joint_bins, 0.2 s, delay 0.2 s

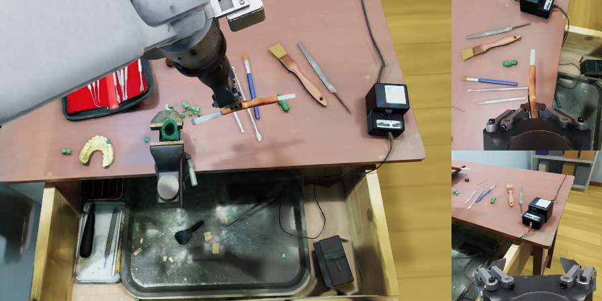R joints -132 49 109 121 50 -34 -55, 295 -450 106, 74 31 -60, 39 -92 0, 90. L joints -83 -86 116 -89 -110 33 39, 479 -64 161, 8 -30 -95, -98 -22 -1, 11. Camera 169 -25 719, 38 -2 -93, -6 -100 0

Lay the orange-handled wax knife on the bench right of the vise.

128 128 128 128 128 128 128 255 156 129 111 129 141 133 108 0
